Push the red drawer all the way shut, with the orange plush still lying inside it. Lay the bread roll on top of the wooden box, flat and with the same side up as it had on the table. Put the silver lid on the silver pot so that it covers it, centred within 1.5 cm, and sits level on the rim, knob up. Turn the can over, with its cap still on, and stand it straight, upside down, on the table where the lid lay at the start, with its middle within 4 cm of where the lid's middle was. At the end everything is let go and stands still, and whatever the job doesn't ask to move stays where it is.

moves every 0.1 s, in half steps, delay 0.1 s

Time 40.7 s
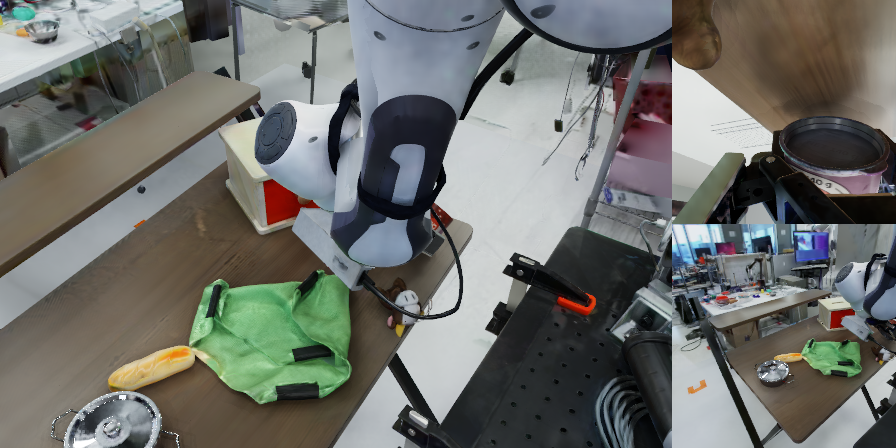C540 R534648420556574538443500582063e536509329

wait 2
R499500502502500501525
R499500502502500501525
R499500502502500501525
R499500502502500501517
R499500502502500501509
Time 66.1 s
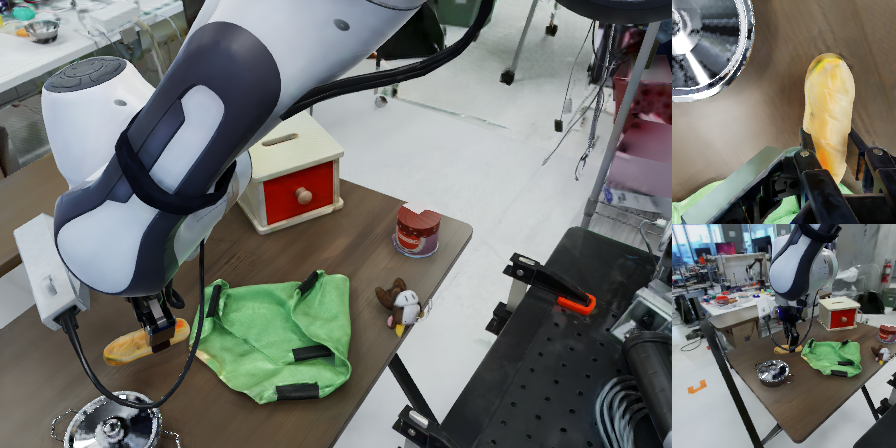C540 R447643374497600501444497583027e538509332

R571364584498454493490
R576376583498452493490
R574400576498454493490
R574418572496456492490
R568432564496462492490
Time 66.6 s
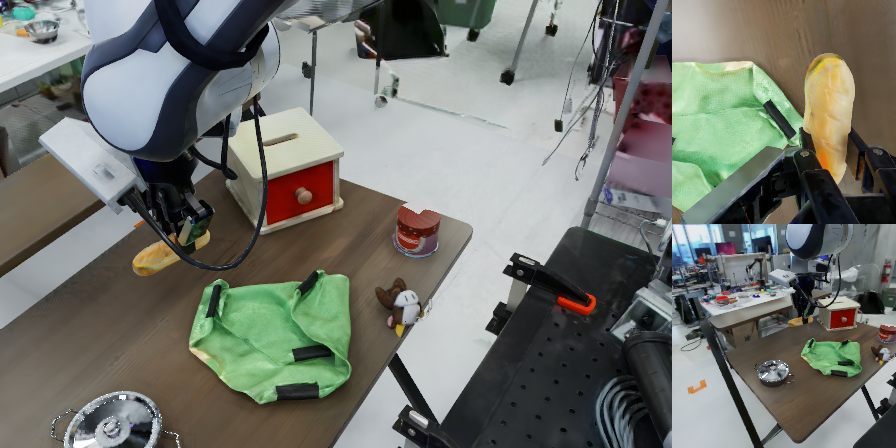C540 R454625393497600501425497567027e545500340

R564444564498462493490
R560450567498464493490
R556454568498464493490
R554460573498466493490
R552464579498466493490
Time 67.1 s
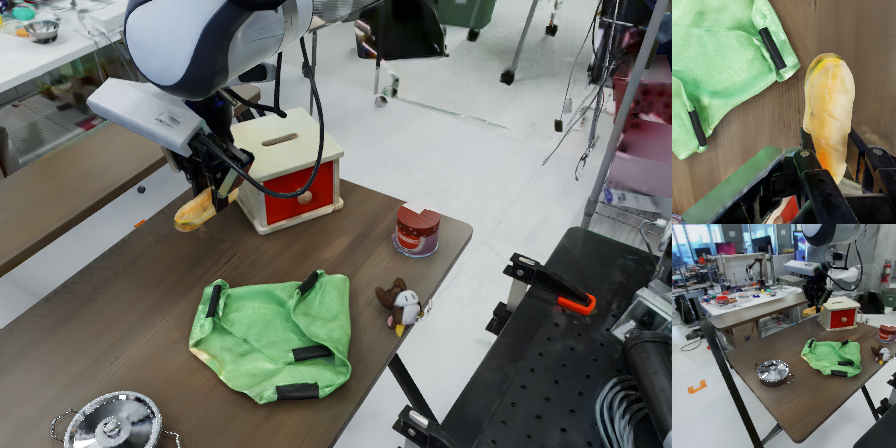C540 R462621407497600501415497552027e550498346

R548470578498466493490
R545476581498466495490
R542480582500466496490
R540482581500468496490
R542484584500470494490
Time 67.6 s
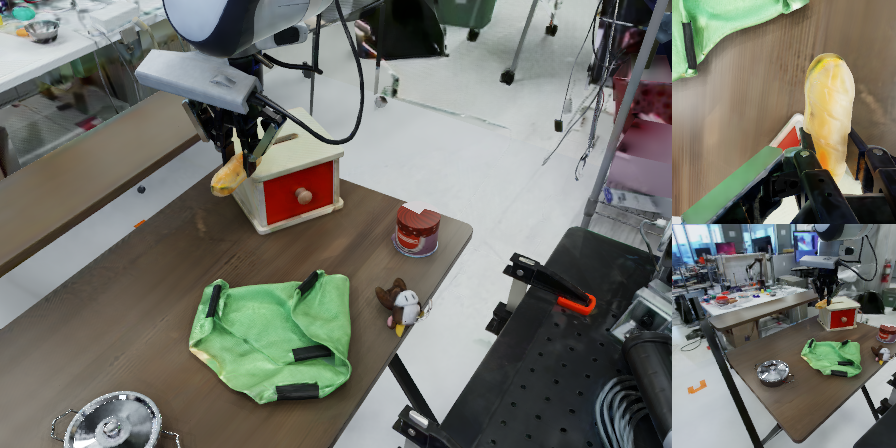C540 R470620423497600501407497537027e554501353

R541484586498472493490
R538482582498474493490
R537484584498472495490
R535486579500470496490
R531488571500470496490
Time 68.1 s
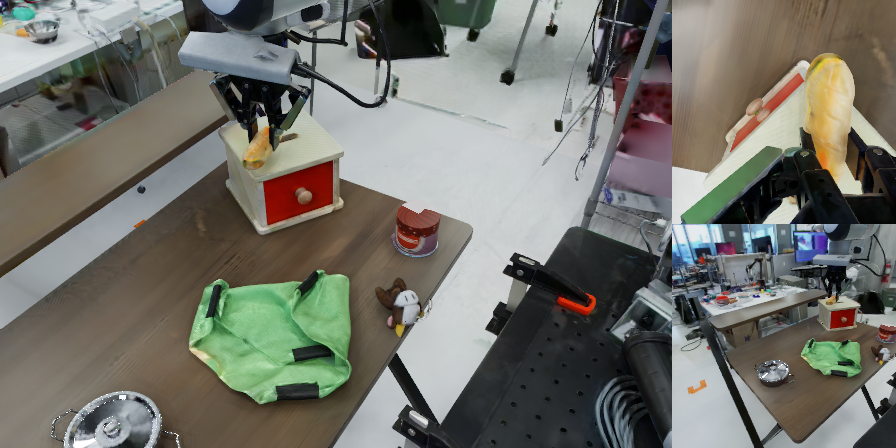C540 R476620438497600500403497525027e557507359

R525488558500472496490
R518494543498476495490
R514500531498478495490
R511502521498480493490
R511502517500482494490
